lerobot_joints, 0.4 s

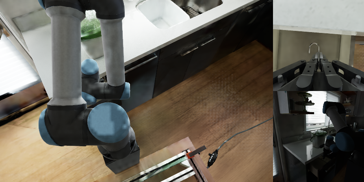R joints -204 -33 145 -213 -82 -36, 390 9 -36, 22 6 -97, 21 -98 -1, 2. Camera -204 0 849, 47 -20 -86, -41 -91 -1
{"j1.pos": -204.5, "j2.pos": -33.1, "j3.pos": 145.4, "j4.pos": -212.8, "j5.pos": -81.9, "j6.pos": -35.7, "grip.pos": 2}

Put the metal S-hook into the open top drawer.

{"j1.pos": -200.2, "j2.pos": -21.9, "j3.pos": 142.9, "j4.pos": -225.0, "j5.pos": -82.6, "j6.pos": -26.7, "grip.pos": 0}
